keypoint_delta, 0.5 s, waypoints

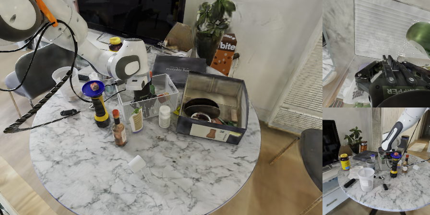R -58 722 689, 11 97 -20, 85 1 53, 13. Camera 742, 1 70 71, 100 -2 0

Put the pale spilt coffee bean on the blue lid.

R492500501506501505496500499
